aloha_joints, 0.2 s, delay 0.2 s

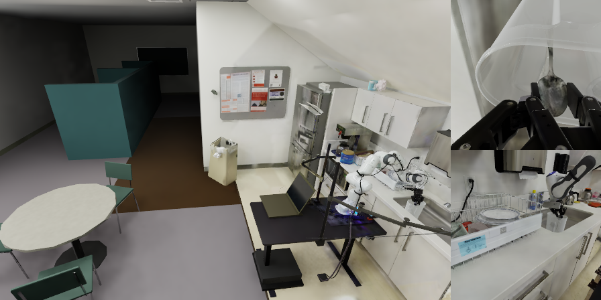R joints 18 30 -25 -108 -16 128 91, 599 -132 186, -13 -39 -91, 99 3 -15, 35. Camera -1537 -1760 1689, 11 90 -43, 99 -13 0
[0.314, 0.520, -0.432, -1.880, -0.271, 2.241, 1.589, 0.40]

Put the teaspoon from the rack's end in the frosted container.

[0.291, 0.574, -0.415, -1.860, -0.242, 2.269, 1.588, 0.00]
